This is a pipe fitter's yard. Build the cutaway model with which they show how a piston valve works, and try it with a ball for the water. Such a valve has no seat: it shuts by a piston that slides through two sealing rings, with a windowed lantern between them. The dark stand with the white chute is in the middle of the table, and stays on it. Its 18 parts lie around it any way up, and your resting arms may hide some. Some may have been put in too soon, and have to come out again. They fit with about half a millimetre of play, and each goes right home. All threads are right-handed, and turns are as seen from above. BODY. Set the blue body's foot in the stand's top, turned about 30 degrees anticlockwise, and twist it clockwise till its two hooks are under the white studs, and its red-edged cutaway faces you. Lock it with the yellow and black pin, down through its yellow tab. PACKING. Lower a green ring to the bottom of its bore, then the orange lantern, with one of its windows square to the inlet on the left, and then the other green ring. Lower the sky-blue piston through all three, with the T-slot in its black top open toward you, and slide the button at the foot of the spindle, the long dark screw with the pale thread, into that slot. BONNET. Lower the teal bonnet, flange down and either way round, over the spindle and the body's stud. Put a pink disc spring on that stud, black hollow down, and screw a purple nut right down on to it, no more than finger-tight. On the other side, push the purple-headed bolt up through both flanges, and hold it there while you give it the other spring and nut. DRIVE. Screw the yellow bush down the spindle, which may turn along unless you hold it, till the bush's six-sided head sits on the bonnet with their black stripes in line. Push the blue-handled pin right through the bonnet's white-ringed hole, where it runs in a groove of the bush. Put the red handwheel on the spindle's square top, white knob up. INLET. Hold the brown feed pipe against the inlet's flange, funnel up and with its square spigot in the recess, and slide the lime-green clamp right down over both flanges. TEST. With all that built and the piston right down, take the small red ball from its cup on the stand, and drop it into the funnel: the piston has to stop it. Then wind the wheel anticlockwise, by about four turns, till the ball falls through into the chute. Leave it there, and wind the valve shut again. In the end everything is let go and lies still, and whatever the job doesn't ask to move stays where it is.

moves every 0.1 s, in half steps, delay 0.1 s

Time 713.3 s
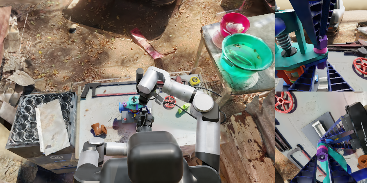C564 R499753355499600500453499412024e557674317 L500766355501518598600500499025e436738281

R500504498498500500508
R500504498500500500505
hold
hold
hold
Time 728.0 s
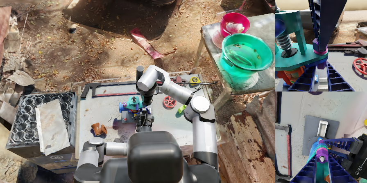C564 R499755355500600499520499402024e554683318 L500766355501518598600500499025e436738282

R498502500500532500490
R500502500500532500490
R500502500500532500490
R498502500500532500490
R498502500500532500490
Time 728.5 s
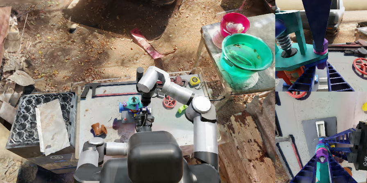C564 R499755355500600499489499401024e556683318 L500766355501518598600500499025e436738282

R500502500500532502490
R500502500500534502490
R498502502500534500490
R498502502500532500490
R500502502500532500490
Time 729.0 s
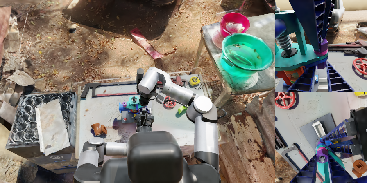C564 R499755355499600499458498409024e557683317 L500766355501518598600500499025e436738282

R500502502500532500490
R500500500500500500490
R500500500500500500490
R500500500500508500490
hold
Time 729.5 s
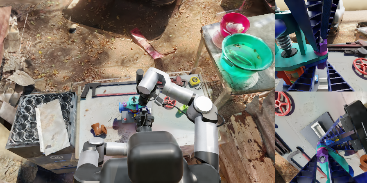C564 R499755355499600498448498415024e557683317 L500766355501518598600500499025e436738282

R500500500500500500514
R500500500500500500508
R500500502500500500505
hold
hold
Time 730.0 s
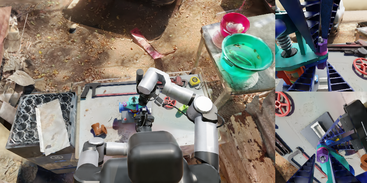C564 R499755355499600498448498415032e557683317 L500766355501518598600500499025e436738282

hold
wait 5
L500500500500500500514
L500500500500500500506
hold
hold
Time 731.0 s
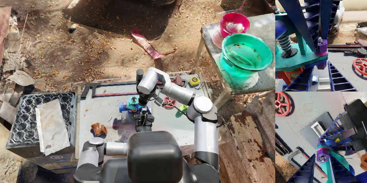C564 R499755355499600498448498415032e557683317 L500765355501517598600500499031e436738281

hold
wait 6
R502476498 L498496478
R502450498 L498492456498500500500
R527456490500494502500 L490494455488504497500
R554476481500488500500 L477496468480508494500e448504479
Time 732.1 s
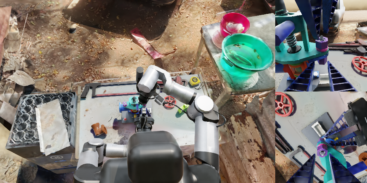C564 R501748354499600499450498414032e560680317 L499765349502521598600500498031e433738280

R566488476500486500500 L472492475481508492500e444502477
R561492469500482500500 L474494480479508490500
R563500463500482500500 L475494486479508492500
R562502459500482500500 L473492488481508492500
R536502475500490500500 L485492491488506495500
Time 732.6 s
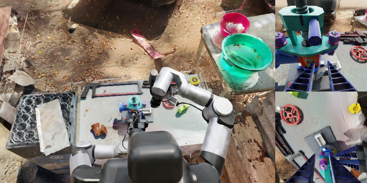C564 R518746347500600499463499407032e576678313 L491764345510539591599493492031e420737277

R523510464500488500500 L485492493488506495500e471496487
R525516446500484502500e546492478 L479494488483506492500e461490487
R534520435498482500500e553494473 L469492489479506492500
R522514460498488498500 L484490495488506495500
R510518457498488500500 L488482497491504493500
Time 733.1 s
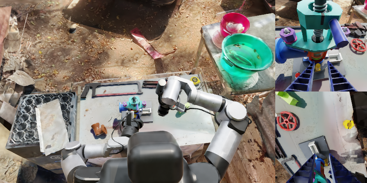C564 R524749337500600499474499403032e587678308 L486763343516551585599487489031e410732276

R509522441500486502500 L489484491483504492500
R512526429500484500500 L482476494481504490500
R508516455500490500500 L488482497491504493500
R506522456500488500500 L492476499491502493500
R507530444500486500500 L495474493483502490500
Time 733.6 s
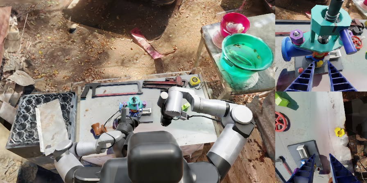C564 R526753325500600501486501401032e592679305 L483761340523562575597479488031e404727277

R508536428498482500500 L490462499483502490500
R506522454498490500500 L492476499491502493500
R499534464498490500500 L494472501491500493500e492490503
R491550463500484500500 L497472494481502490500e493486507
R488562449498480500500e492550503 L494460499481500488500
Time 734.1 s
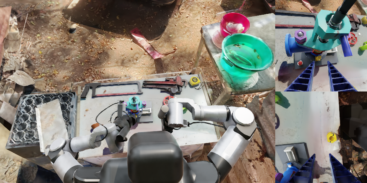C564 R526762313500600501499501400032e594683303 L482754338529571564595469491031e401722280

R493536467498490500500e496536500 L492474505491498493500
R490540473496492500500 L495476506491500493500
R484556480500488500500 L498474498483502490500
R484570473496486500500 L495460506483500490500
R492566481496492500500 L501454506477502490500
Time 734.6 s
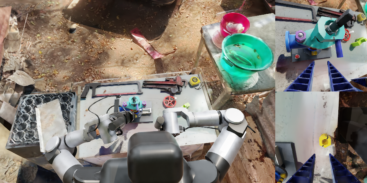C564 R522775307500600501511501401032e591692304 L481747337536577552592461495031e400716283

R497558490 L505452508475502488500
R501538492 L503462512483500490500
R501516494 L505470508487502493500e500468520
R500506496e503512494 L508472505485502493500e500466522
R500502496e503510494 L505474508486502495500
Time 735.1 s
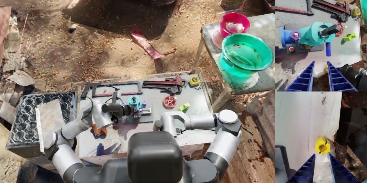C564 R522783306500600500512500401032e590698304 L483738338544582536588453501031e401710289

L505480507490502495500
L506484505492500497500
L506494505494500497500
L509500507e499486506
L510506505496500498500e499486506
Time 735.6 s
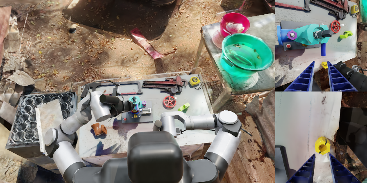C564 R522783306500600500512500401032e590699304 L484735339547583531587450503031e402706292

L508506505494502499500
L509506507
L508504505
hold
hold
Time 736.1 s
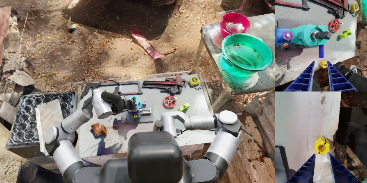C564 R522783306500600500512500401032e590699304 L486736340547584528587450503031e403705294

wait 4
L508514505
L513524507
L514526505
L506516503
L504514502
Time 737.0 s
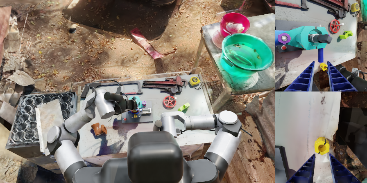C564 R522783306500600500512500401032e590699304 L488740341547584528587450503031e405707294

L506514503
L506514503
L506514503
L506514503
L506512501
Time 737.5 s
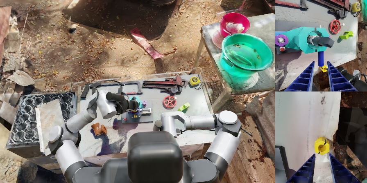C564 R522783306500600500512500401032e590699304 L490743342547584528587450503031e406708294

L504512502
L502508500
L500504500
hold
hold
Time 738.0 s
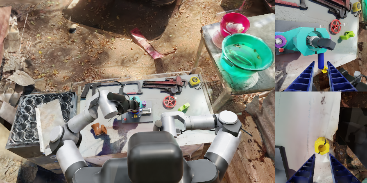C564 R522783306500600500512500401032e590699304 L490744343547584528587450503031e406709294

hold
L500502498498500500469
L500502498498500500469
L500502498498500500483
L500500500500500500487
L498500500500500500487
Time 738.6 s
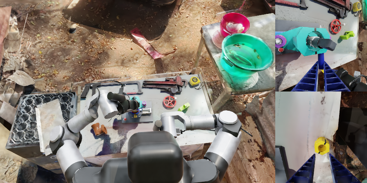C564 R522783306500600500512500401032e590699304 L491744342547584528587450503013e406709294

L498500500500500500488
L500500500
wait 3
L501500492
L499500484
L500500480
L500500480
L500500482
L500500482
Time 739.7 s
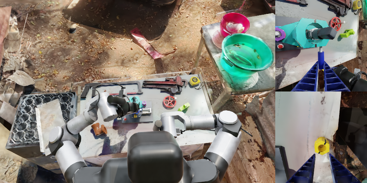C564 R522783306500600500512500401032e590699304 L491744338547584527586450504013e405710293

L500500482
L500500482
L500500482
L500500482
L500500482
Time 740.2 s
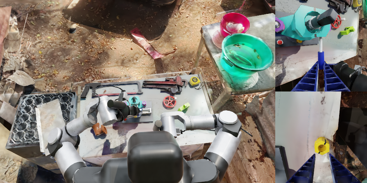C564 R522783306500600500512500401032e590699304 L491744334547584527586450504013e404710292

L500500480
L499500488
L499500490
L499500490
L501500490
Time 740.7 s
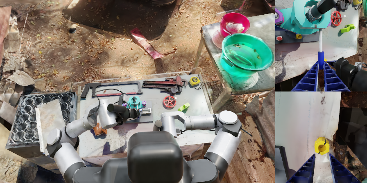C564 R522783306500600500512500401032e590699304 L491744330547584527587450504013e403711291

L501498490
L499500490
L499500490
L499500494
hold
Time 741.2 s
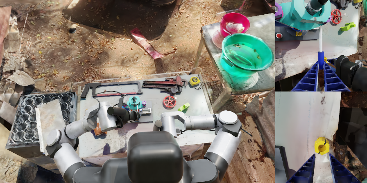C564 R522783306500600500512500401032e590699304 L491744327547584527587450504013e402711290

hold
hold
R500500500500500500522 L484498501503496492490
R500500500500500500522 L470498499503492484490
R500514500500500500513 L452500498504488474490
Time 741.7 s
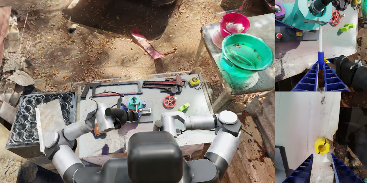C564 R522783306500600500512500401052e590700303 L488744328551581530584445505013e397713282

R500528500 L442498495505486468490
R500536498 L432500494503482466490
R500532500 L436500496505484468490
R498520500 L456502498502488480490
R498516500 L466500499501490484490
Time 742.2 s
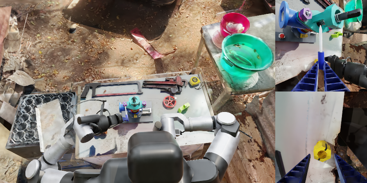C564 R522790306500600500512500401054e589702303 L474744326566564540566426512013e385716255

R498518500 L468496501504492482490
R498518498 L464502501502490482490e504518436
R498514500 L472502504501490486490e508518451
R498510500 L480500504501494490490
R498506500 L486498503501496492490
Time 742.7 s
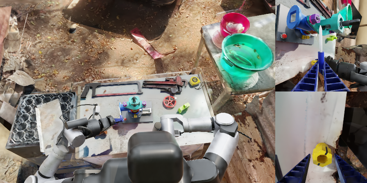C564 R522793306500600500512500401054e589704302 L467744326571554545555418513013e384719242

L486498503501494492490
L486500503501496492490
L486500503501496494490
L486500505501496494490
L488498503503496492490
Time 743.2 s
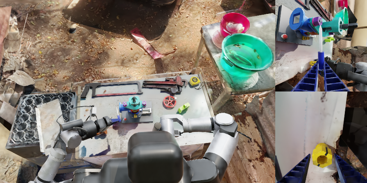C564 R522794306500600500512500401054e589704302 L464744326573550547550415514013e385720237

L490498503503496494490
L496500502
hold
hold
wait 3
R500500500500500500470
